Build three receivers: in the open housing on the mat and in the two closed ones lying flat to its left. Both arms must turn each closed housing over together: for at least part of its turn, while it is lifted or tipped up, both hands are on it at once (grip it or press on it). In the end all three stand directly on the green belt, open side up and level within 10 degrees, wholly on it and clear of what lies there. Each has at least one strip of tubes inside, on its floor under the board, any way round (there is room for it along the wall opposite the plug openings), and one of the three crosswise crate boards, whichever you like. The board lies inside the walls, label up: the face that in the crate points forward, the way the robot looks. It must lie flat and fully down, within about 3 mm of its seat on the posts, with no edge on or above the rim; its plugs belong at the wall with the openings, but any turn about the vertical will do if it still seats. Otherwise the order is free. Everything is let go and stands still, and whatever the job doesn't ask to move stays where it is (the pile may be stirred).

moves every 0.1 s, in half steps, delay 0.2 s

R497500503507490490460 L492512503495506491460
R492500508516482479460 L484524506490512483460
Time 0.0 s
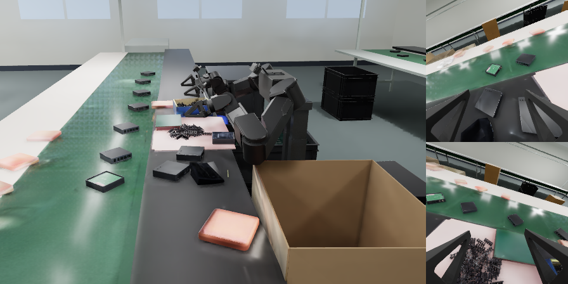C520 R461605733405528486478473594099e514616809 L472609626407535493504530595099e537609562

R486480527521486483460 L478524499489512480460
R482478527518486484460 L474520490488510482460
R480488520515484481471e525440528 L473516486488508482471e509464489
R480490520514484478487e520440524 L475518487491508481486e507462490
R480490520518486479500 L476518485491510481500
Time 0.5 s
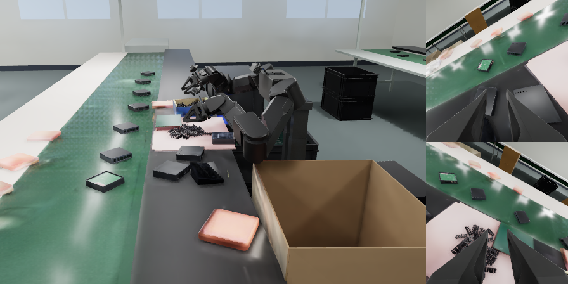C520 R462607731417550474454467582027e518608814 L469616631414550503524535591027e537607561

R481502513515486476500 L479526484493510477500
R482506505514484473500 L478522481494510480500
R481504503511482474500e491458496 L479518482496510481500
R484508493510482474500e485454494 L480518480498510479500
R485512494512484473500 L482514481500510480500
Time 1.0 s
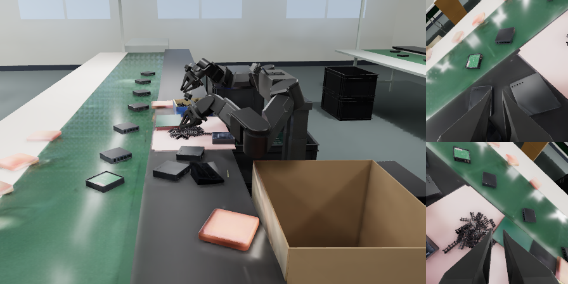C520 R461607731439572467429469564019e518598816 L466625632429569513547534581019e538602560

R491518481507482470500 L483512475503508479500
R492522464503480469500 L486514476505508478500
R497528453501480468500e458468466 L485512474506506481500
R500530445497482468500e459462464 L489512475507508479500e509480495
R503532449497488472500 L492508474507506484500e509480495
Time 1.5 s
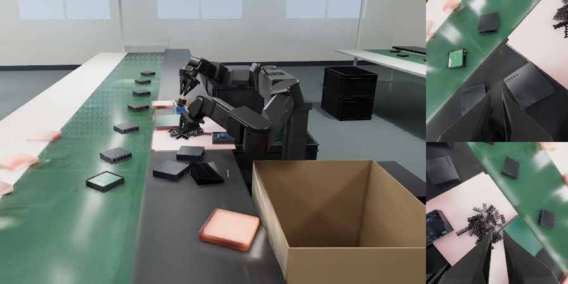C520 R461613724467586462412487546019e511593811 L465631633447581525565520573019e539600559

R504536441492492474500 L491508470506502485500
R510542439491492476500 L497514477507502484500
R514544438488494477500e470494469 L496512479506502485500
R514544438487498479500e474492471 L500512480506504485500
R512540444492498483500 L500514480506504485500
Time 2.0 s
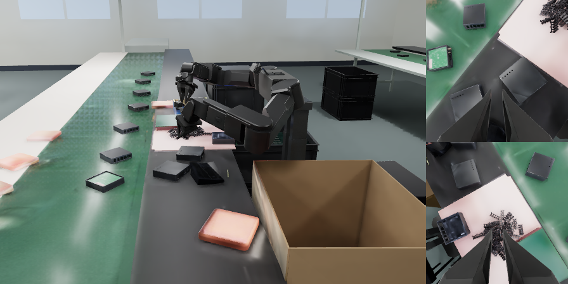C520 R465620708490587452408509537019e503591803 L465633631461585535574505567019e540598559

R509522456490498487500 L498512479505498489500
R512532457491498485500 L498512479505498489500
R511536450488502484500 L505516485508504486500
R516544435487500481500e473528462 L502520481507504484500
R517532453491498485500e480516471 L500520480504498486500
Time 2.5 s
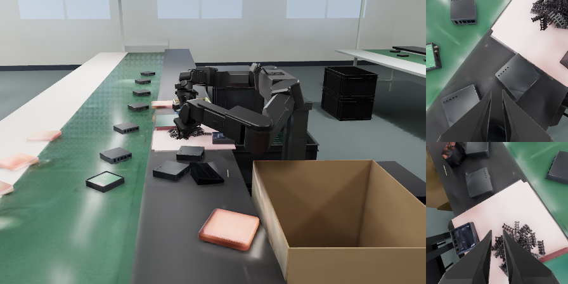C520 R467627697498584445409522535019e497594796 L467635630472586543578495562019e540598559

R512532459493498486500 L499520487506500487500e497492501
R509534449488500484500 L506524492509506484500e495492502
R515548437487500481500 L500524485507504484500
R514534454491498485500 L493506486504498491500
R508536462493500486500 L495512491504502491500
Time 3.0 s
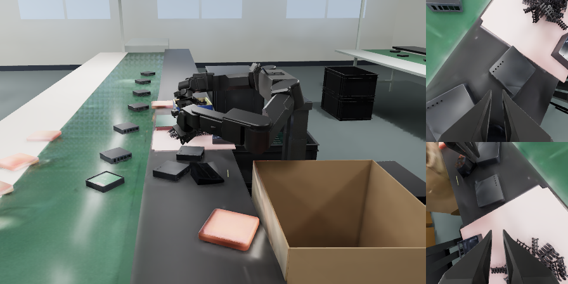C520 R472634683509577436411535530019e492600789 L469641629486586550580481557019e539598559

R503540458490502487500 L503520499508508488500
R509550451491500485500 L499528497509504484500
R513540460494498489500 L500526496506500487500
R502534475497502492500 L500532500502500490500e489498506
R495532482 L504530506503502493500e489496506
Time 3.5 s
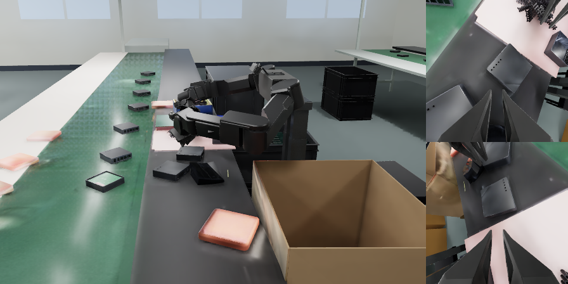C520 R475642673517571431415545526019e489608781 L469643628494584554581472552019e537599560

R497536483 L502526505501502494500
R498532484499500497500 L494510504
R497528488e501524487 L494510504503500497500
R495526491 L497512503
R498520490 L497514501
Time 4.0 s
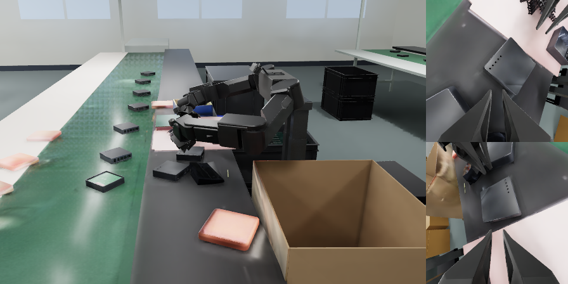C520 R475647669518569430416547525019e488612778 L470648629498583555581469549019e535599561

R493512490498502499500 L501518503
R493516490 L503520503501500494500
R495518491 L502518501
R495512496 L500514500
R495506498 L501510498
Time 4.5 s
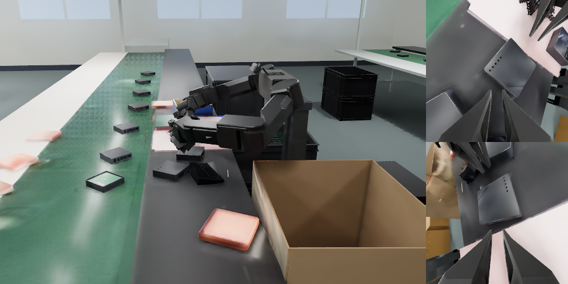C520 R475650667519569430416549525019e488615776 L470650630499583556581467549019e535600561

R494506499 L501508498
R494506499 L501508498
R494506499 L500506500
R496504498
hold
hold
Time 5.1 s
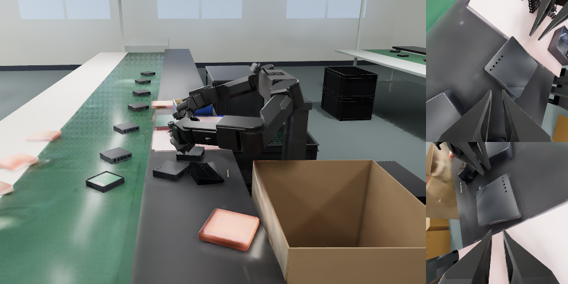C520 R475651667518569430416549526019e488615776 L470651630500583556580467549019e534601562

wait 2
R496514500501498498481 L499510497500498500481
R492526503501496498481 L497518497502498501481
R492538503501500498493 L500530496500498500493
R497542503 L498536495
R501538498 L499536502
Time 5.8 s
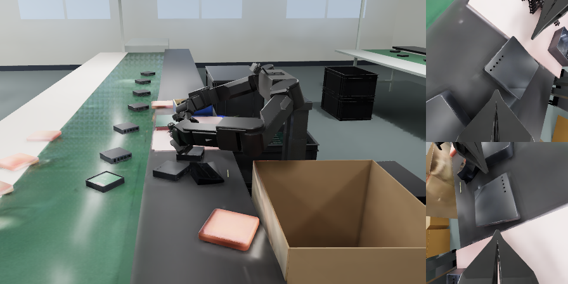C520 R474653667520568429416549524000e488617775 L470653630500582557580465550000e534602562

R500534496 L499534506
R499520488 L501520512
R498510484 L502508516
R497500481 L502498521
R497500481 L504496521
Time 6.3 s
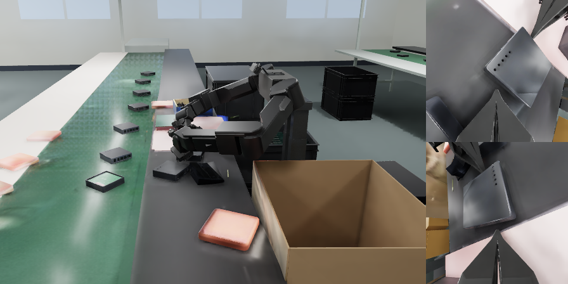C520 R473661665520568430417549524000e489620773 L470660631500582557579465551000e533604563

R496500485 L509496524498506504500
R495500487 L509496524498506504500
R495498487 L508496526
R496498485 L509494528501506503500
R498498486 L512494527501508503500
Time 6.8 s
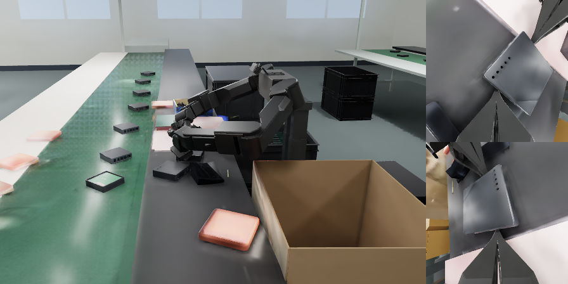C520 R473661662520568430417550524000e488621770 L469661633499583556577466553000e532605563

R499498487 L514494528503508503500
R501498487 L514494528503510503500
R501498487 L514494528501510503500
R501496487 L514494528502510501500
R501496487 L516494529504510502500
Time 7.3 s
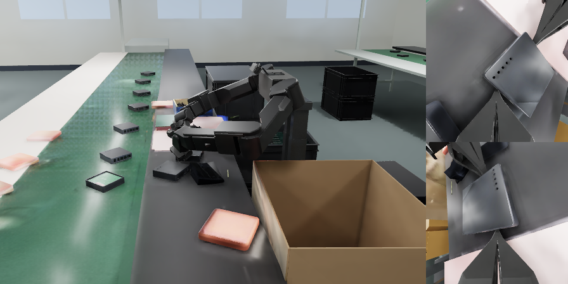C520 R473661662520568430417550525000e487620769 L469661632498583555577466554000e532605563

R501496487 L514494528503510503500
R501496487 L514494528501510503500
R501484487499496506500 L514482528503514508500
R499472487501496513500 L512472527502520514500
R499462487499494517500 L509464528504522519500
R506454485496490518500 L508460527504520519500
R503448484496486524500 L498454525506524527500
R497446483497484531500 L489450524508530536500
R493446482496484533500 L483448523510528537500
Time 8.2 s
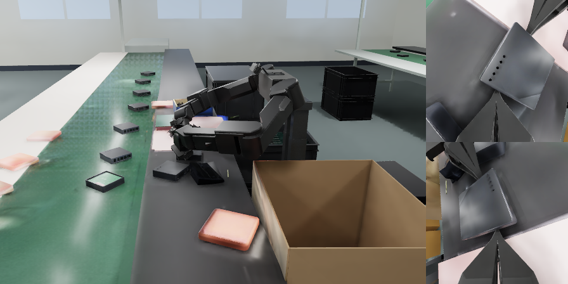C520 R469658662512573433411538524000e486617769 L469659632495583555586475544000e533604563

R498450479494482532500 L479448522508524536500
R503456479496480533500 L480450520506524536500
R506458481497480531500 L482450521506524536500
R502460481497480531500 L476454520506522536500
R496464481499478532500 L474458519506522536500
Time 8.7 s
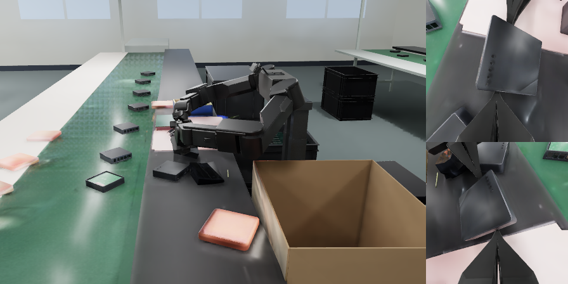C520 R463651662497575434402510515000e484610769 L465653632484579559597501526000e534604562

R493470482500478530500 L473462521504520535500
R487470481500482530500 L475468522503520532500
R485474480500482530500 L481472522503520532500
R485472480500482530500 L481472524502520534500
R485472480500482530500e493486486 L485474524501520533500
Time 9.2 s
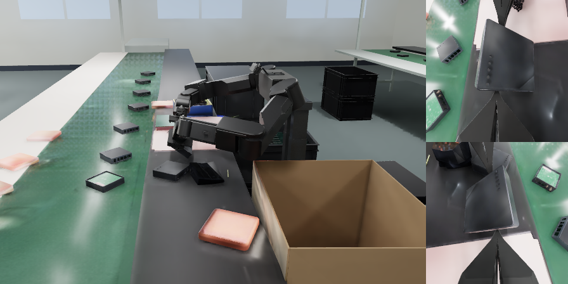C520 R458646661486574434402482500000e483604768 L458647631471573561595529511000e534606562

R486474483500482530500e496486489 L488472527499520532500
R486474483497484527500 L492472527499520532500
R483470484497484531500 L494472528498522534500
R485472485499484532500 L496476529494522532500
R489480486501484531500 L498478530492520532500
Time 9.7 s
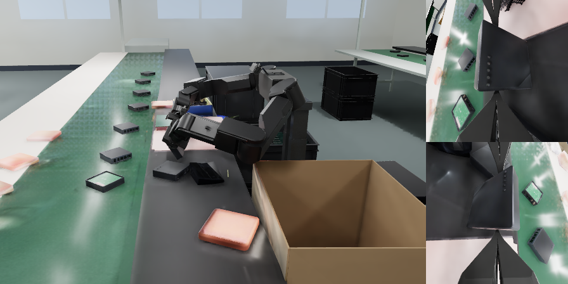C520 R452643660475569432411455487000e482601767 L452645630459567562584554498000e535610563

R491484485502484529500 L496478529492518534500
R494486484500484529500 L499478528489518535500
R495486482500484530500 L503478528487518534500
R498488484500482530500 L506480527488518532500
R505488485500482530500 L510488526486518531500
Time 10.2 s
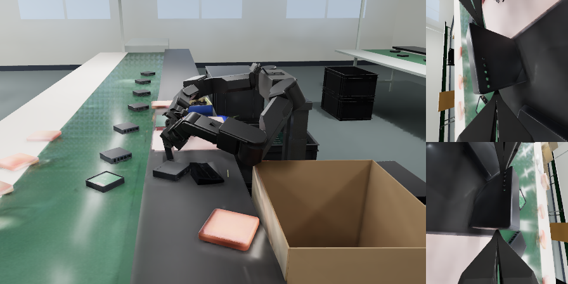C520 R445642659464563431429433477000e482599766 L447642630447561559566574484000e536612562

R509486484500484529500 L513492525484518530500
R515488485500484530500 L519494526485520528500
R519490487500484530500 L521496527484520530500
R527492488499484528500 L525498528483520529500
R532492488500484529500 L531498529483520528500
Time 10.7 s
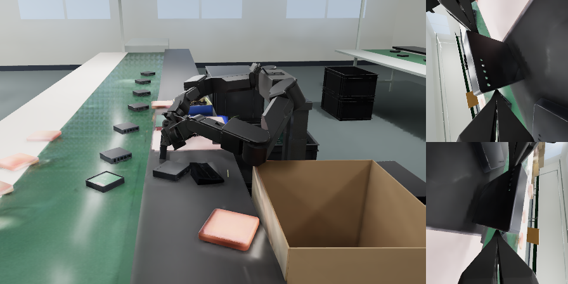C520 R442642659454553429453417469000e482598766 L445641629437553556542585467000e539611561

R538494488500486529500 L531494529483520529500
R544498489500486529500 L534494528483520529500
R550504491499486526500 L537496530482520527500
R551506490499488526500 L541498531481520529500
R551508490501488527500 L541498531481520529500
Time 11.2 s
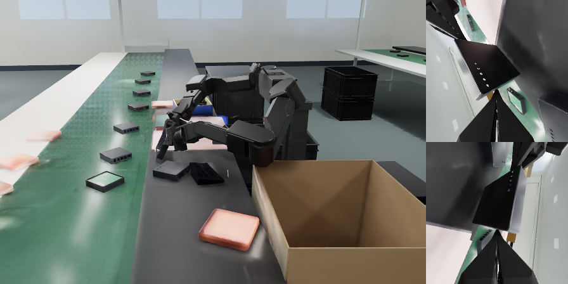C520 R444641659445540427482408464000e482600768 L449642630430547554517584449000e543610559

R552510490501488527500 L543502530482520527500
R552510492501490527500 L541502531483520529500
R552514492502490525500 L541504531483520529500
R556518492500490504500 L547510532493510506500
R558522493497494481500 L552514532506502485500
